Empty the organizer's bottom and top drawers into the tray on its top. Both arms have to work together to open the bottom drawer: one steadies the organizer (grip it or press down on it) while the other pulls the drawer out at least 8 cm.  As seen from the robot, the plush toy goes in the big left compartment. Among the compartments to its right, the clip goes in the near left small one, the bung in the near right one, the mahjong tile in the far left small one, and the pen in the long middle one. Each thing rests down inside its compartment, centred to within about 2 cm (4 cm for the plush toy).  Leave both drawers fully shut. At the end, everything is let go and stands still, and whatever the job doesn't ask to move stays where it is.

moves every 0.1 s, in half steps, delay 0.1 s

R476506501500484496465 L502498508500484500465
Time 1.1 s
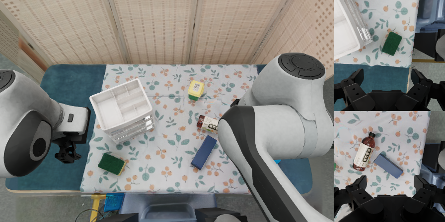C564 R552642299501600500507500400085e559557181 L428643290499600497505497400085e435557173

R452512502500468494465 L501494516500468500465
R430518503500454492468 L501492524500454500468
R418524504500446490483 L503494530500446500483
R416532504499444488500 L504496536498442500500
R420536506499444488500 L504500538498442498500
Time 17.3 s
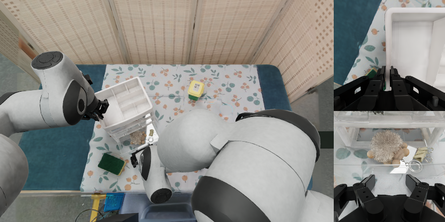C564 R468715303470572562590500543059e530566259 L429663323500600501589499545008e440549214

R526494465504498504505 L502504496
R523494469504498504505 L502504496
R519494471504498504505 L502504496
R517494471504498504505 L502504496
R515496471504500504505 L502504496
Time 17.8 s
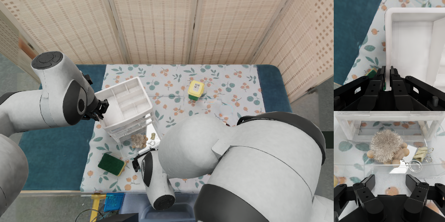C564 R470715298470572562590500543059e531564257 L429663323500600501589499545008e440549214

R513496471506500504505 L502504496
R511496474506500504505 L502504496
R511496478504500502505 L502504496
R509494482504498502505 L502504496
R507494484504498502505 L502504496
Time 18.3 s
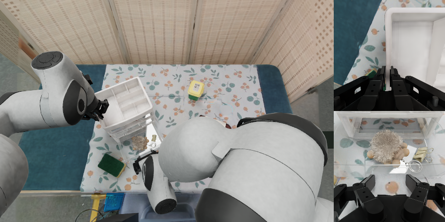C564 R471715296470572563590500543059e531564256 L429663323500600501589499545008e440549214

R507494484504498502505 L502504496
R507494484504498502505 L502504496
R507494486504498502505 L502504496
R504494490504498502505 L502504496
R500494498502498502505 L502504496
R498496502502498502505 L502504496
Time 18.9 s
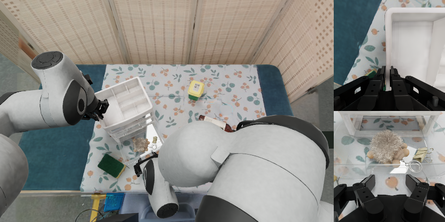C564 R472715294470571564590500543059e530563254 L429663323500600501589499545008e440549214

R498496502500498502505 L502504494
R498496502500498502505 L502504494
R500496500500498502496 L502504498498502498524
R500496498 L500506500498502498524
R507486484496500498500 L500476500498502498524
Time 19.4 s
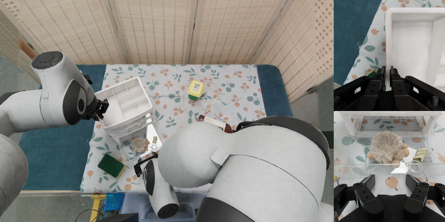C564 R472715294469571564590500544057e531563253 L429663323500600501589499545014e440549214

R515478471490500496500 L500442498500502498512
R517482473490502496500 L500434498
R521468475482510493527 L483412487500504500500
R523458475474518491527 L467396473
R519452483470524489524 L442398455498510500500
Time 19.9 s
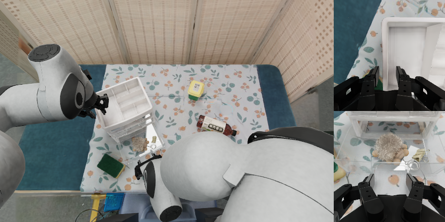C564 R473710291467572561589501546058e533559248 L430660326501600501589499545032e439549215

R514448497470524489512 L424406445500514500500
R514450509470524489500 L415418438500516500500
R513470513476518491500 L436440445500514500500
R511486521478516493500 L438446443500514500500
R507500524478516493500 L436448443500516500500
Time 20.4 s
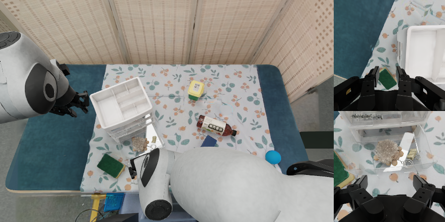C564 R473697288477581554594503535082e539553235 L416647322501600501591498541032e441549208

R503506528476516493500 L427444437500518502500
R501512524480512493500 L440448443500516502500
R497506530480510495500 L437444441500516502500
R493502534480510497500 L437442439500516502500
R488498538478512497500 L427438437500518502500
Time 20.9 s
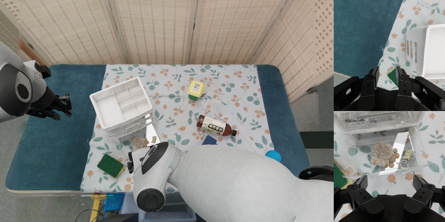C564 R473694290484586549596502528082e541552234 L404643317501600501594499535032e440549205

R488500536482510497500 L444444443500514500500
R488508538484508497500 L444444445500514500500
R488516538484508499500 L450446448500516500500
R488522540482508499500 L452448448498516500500
R488526540482508499500 L458448450500516500500
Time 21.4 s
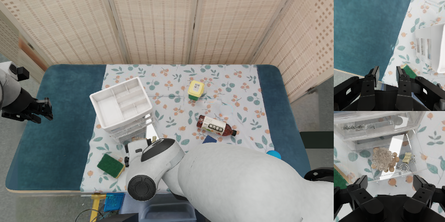C564 R472691294487588545597502524082e542552234 L392638312501600501595499530032e440549203

R488530538482508499500 L466452452500514500500
R489534532484506499500 L478456457500512500500
R487538533482506497500 L492462462500510500500
R485542533480508497500 L502466466500508500500
R484542537480508497500 L507468468500508500500
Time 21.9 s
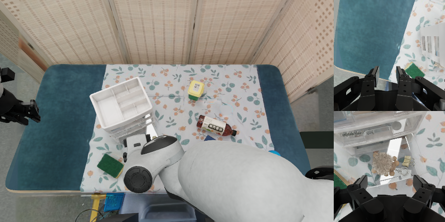C564 R471690297488589544598502521082e542552234 L385636309501600501596499527032e439549203

R484544539480508497500 L507470468500508500500
R484544539480508497500 L507470468500508500500
R484546537480508497500 L507470468500508500500
R487544533482506497500 L507470472500506500500
R489542526484504497500 L505476478
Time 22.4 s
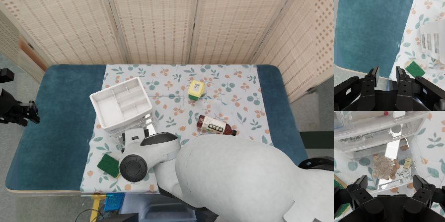C564 R469690300491591540598502517082e541553237 L385634307501600500597499524032e440549202

R491542522486504497500 L503486486
R491540518486504497500 L502498494
R493538518488504497500 L502508500
R493538518488504499500 L502514502
R493538514488502499500 L502512504
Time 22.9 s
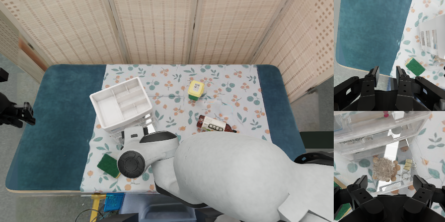C564 R468691302491591539599502516082e540554239 L386630305500600500597500523032e442550199

R498540506488500497500 L500508506
R500538496488498497500 L500502508
R501530488492498498500 L498500510
R501518488 L498500510
R500504490 L500500508
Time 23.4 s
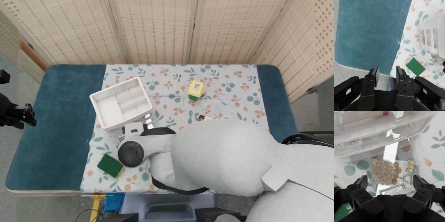C564 R468696304492594534599503515082e539556245 L386631304501600500597499523032e442550199

R500494496 L500502506
R502490498 L500502506
R502490500 L500502506
R504490500 L502502504
R504490500 L502502504
R504490500 L502500504
R504492498 L502498504
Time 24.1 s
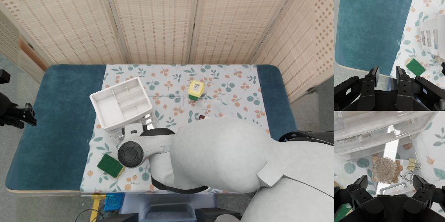C564 R467696304492594534599503516082e539556246 L386632305501600500597499523032e442550199

R506496498 L502498504
R506500496 L502496504
R508504496 L502496504
R508504496 L502496502
R506504498
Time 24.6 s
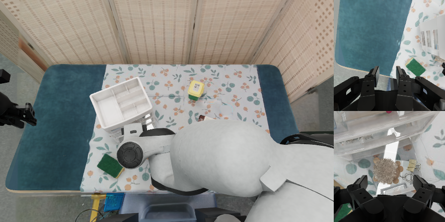C564 R467695304492594534599503516082e539556245 L386632305500600500597499523032e442550199

R504500498
hold
hold
hold
hold
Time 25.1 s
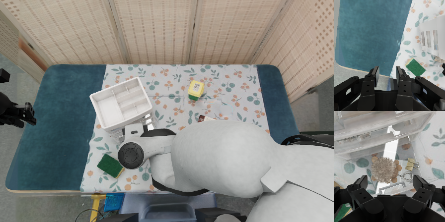C564 R468696303492594534599502516082e539556244 L386631305500600501597499523032e442550199

hold
hold
hold
R493522512498502496500
R489542524496502494500
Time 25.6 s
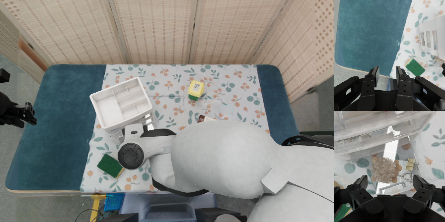C564 R468695303492593535599502516082e539556245 L386632305501600501597499523032e442550199

R485560529496504492500
R477572533494502492500
R471574531494502494500
R471572527494502496500
R473564521
